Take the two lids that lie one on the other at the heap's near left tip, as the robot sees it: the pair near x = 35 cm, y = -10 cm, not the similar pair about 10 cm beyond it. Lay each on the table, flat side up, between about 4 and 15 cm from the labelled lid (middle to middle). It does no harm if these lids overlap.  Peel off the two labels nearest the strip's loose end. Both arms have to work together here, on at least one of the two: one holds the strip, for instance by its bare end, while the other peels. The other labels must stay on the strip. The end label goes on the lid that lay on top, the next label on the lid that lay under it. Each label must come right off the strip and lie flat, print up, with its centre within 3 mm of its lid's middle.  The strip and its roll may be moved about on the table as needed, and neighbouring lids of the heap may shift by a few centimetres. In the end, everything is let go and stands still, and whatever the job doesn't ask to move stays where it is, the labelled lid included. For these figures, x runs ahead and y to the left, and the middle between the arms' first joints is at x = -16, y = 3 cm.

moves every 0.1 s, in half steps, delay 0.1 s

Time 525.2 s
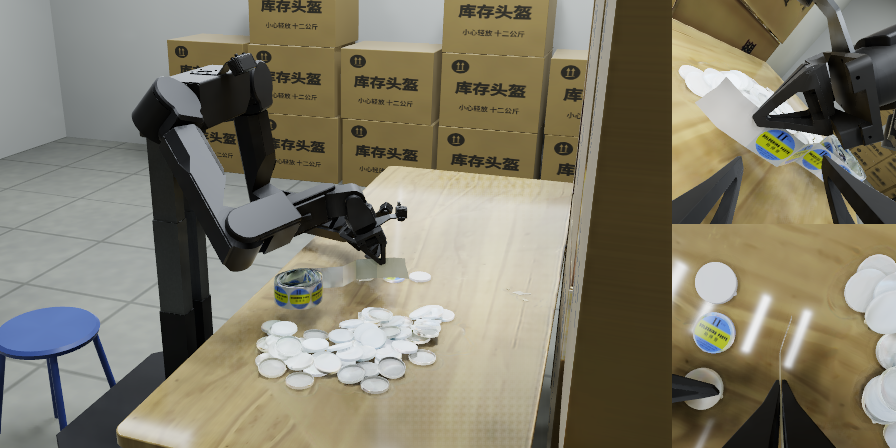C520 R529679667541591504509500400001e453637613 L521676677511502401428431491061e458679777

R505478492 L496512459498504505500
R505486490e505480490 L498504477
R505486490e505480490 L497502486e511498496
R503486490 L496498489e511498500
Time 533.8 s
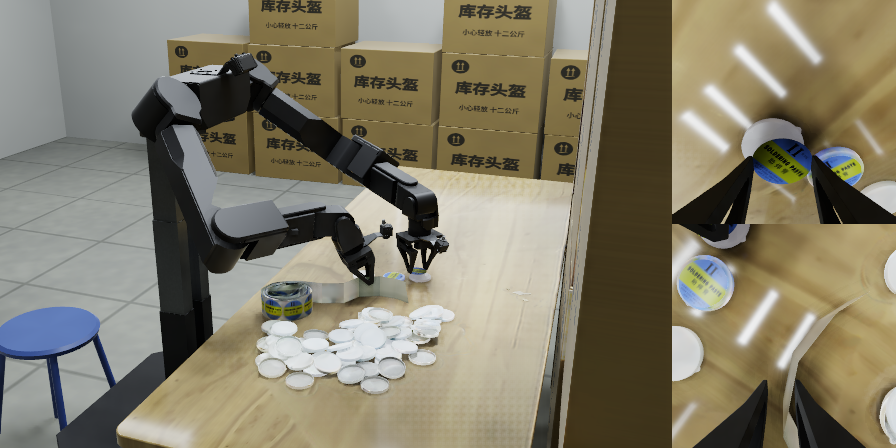C520 R521691666540591512529499404021e446635607 L553695690499600499413498450045e519633761

R500494500 L509496507
R500494500 L508496505
L508496505
L506496504
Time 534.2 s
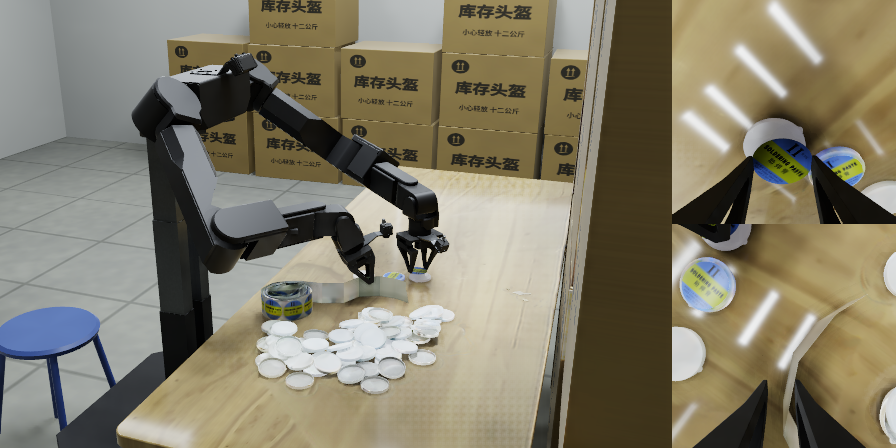C520 R521691666541591512529500404021e446635607 L553695690499600499413499450045e519633761

L503498503
hold
hold
hold
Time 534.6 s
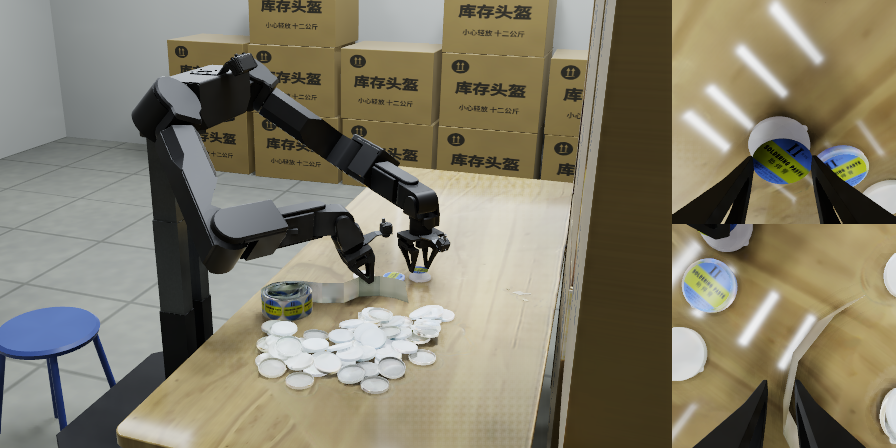C520 R521690666541590512529500404021e446635607 L554695691500600499413499450045e519633762

hold
R497502497500494500500 L502502499
R495502498500490500500 L502504499
R489502493501484502500 L506510498
R488502496501478502500 L507516495e510480486
R490502491498484501500 L502518495e511476483
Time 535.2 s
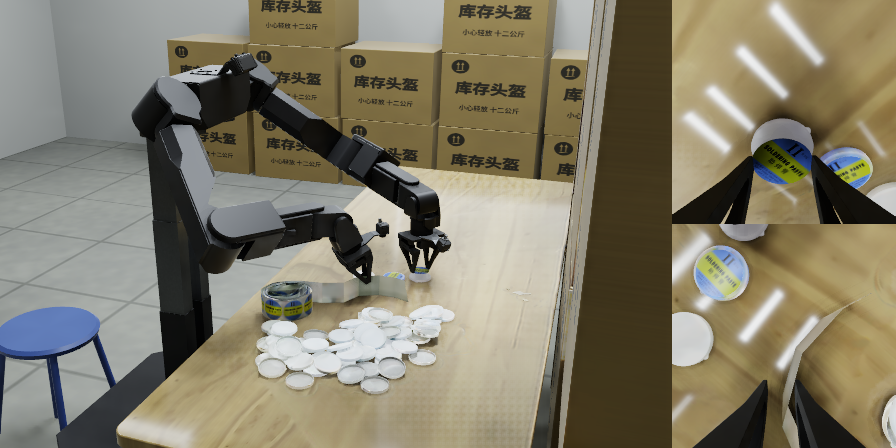C520 R519691667539591517539500408021e444634606 L555696691500600498413499450045e519632761

R495500491498488501500 L501516497
R497502497498494501500 L497516497
R501504496 L493516498
R501504497 L490512497
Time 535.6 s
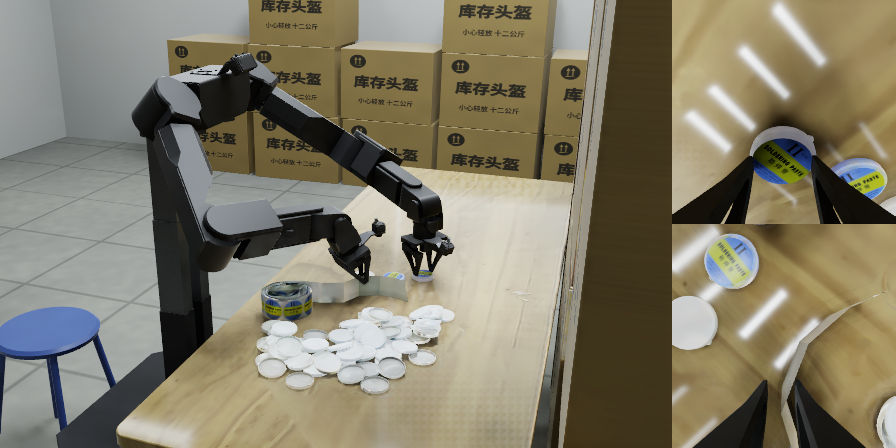C520 R517691666538590519545500411021e443633604 L557697692501600500414501450045e521629760

R501504497 L487510494e504492492
L487510494e504492492
L494504496
L493502494
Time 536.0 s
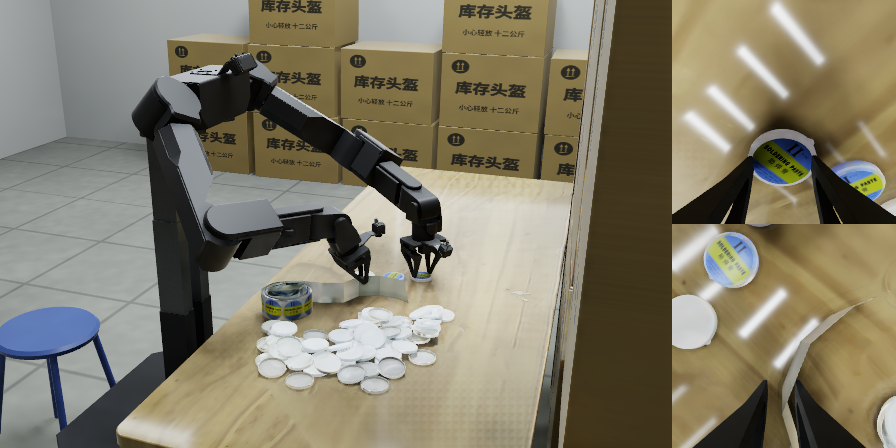C520 R517691666538591519546499411021e443632604 L556698691500600499413500450045e521628759

L493504494
L494504496
L497502499
L497502499
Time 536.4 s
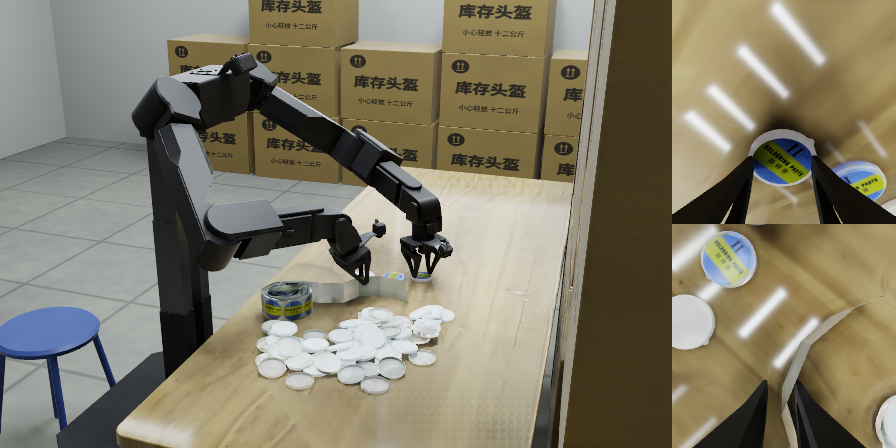C520 R517691665538591519545499411021e443632604 L556698691500600500413500450045e521628759

hold
hold
R500500500501500502479 L497502499500500500516
R500500500501500502479 L497502499500500500516
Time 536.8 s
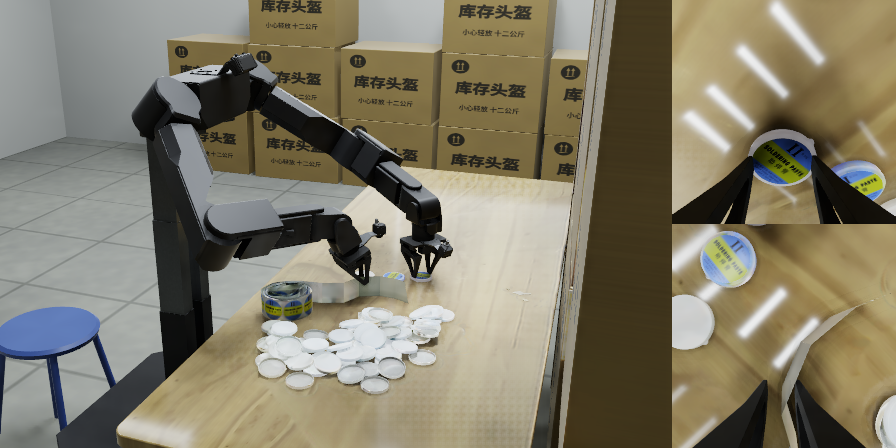C520 R517691665537591519545500411015e444632604 L555699691500600500413500450047e521628759

R500500500500500500491 L497502499500500500513
R499500503
hold
hold
